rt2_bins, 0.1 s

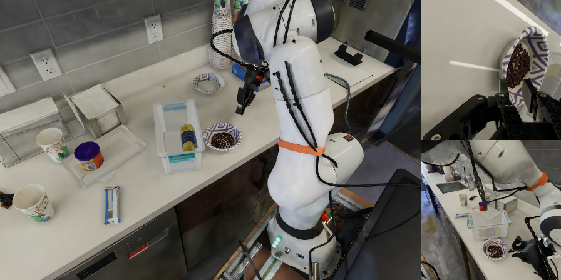R 393 -256 84, -10 67 -74, -5 74 67, 24. Camera -82 464 854, 44 -51 -74, -76 -65 -1

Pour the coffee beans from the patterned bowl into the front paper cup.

0 128 129 127 128 129 127 186
